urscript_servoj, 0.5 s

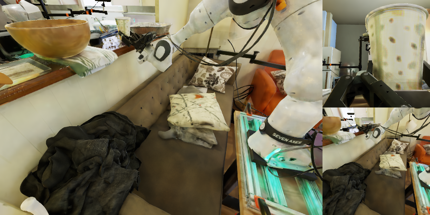R joints -45 49 29 -88 149 111 2, 847 -260 666, 87 -5 49, -6 -100 1, 72. Camera 310 481 802, 28 -73 -63, -93 -37 2
servoj([-0.7786, 0.8565, 0.5147, -1.5357, 2.6054, 1.9330, 0.0280])
rq_move(47)

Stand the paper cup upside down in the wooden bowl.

servoj([-0.8119, 0.8287, 0.5551, -1.5523, 2.6070, 1.9913, 0.0325])
rq_move(46)
